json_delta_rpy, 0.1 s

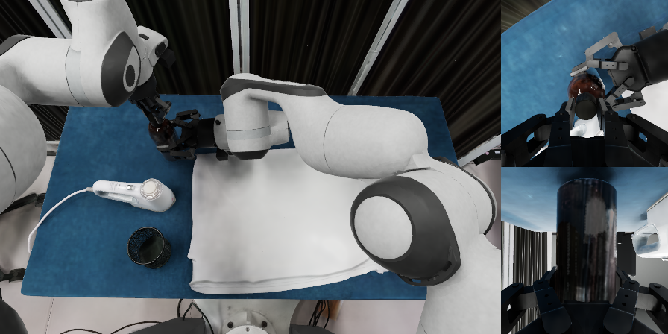R 563 249 110, -1 97 -25, -100 -1 0, 60. L 567 248 219, 0 0 -100, -44 -90 0, 26. Camera 191 -2 857, 37 2 -93, 6 -100 0

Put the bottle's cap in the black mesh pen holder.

{"right": {"position": {"x": 0.5, "y": -0.1, "z": 0.0}, "grip": 0.24}, "left": {"position": {"x": 0.2, "y": -0.1, "z": 3.3}, "rotation": {"roll": 0.1, "pitch": 0.0, "yaw": 9.8}, "grip": 0.00}}
